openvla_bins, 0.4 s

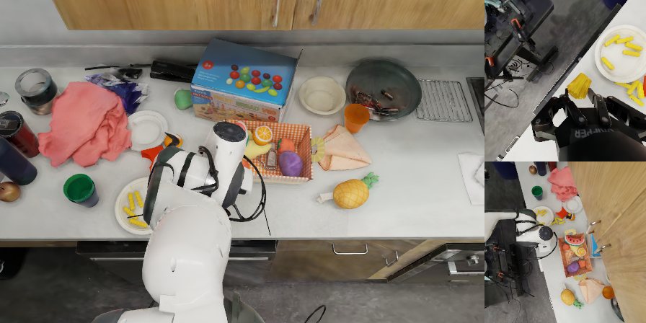R -102 145 1052, -22 61 76, -64 -68 35, 51. Camera 1073, 0 -46 -89

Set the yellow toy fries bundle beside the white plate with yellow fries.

122 139 143 126 127 130 32
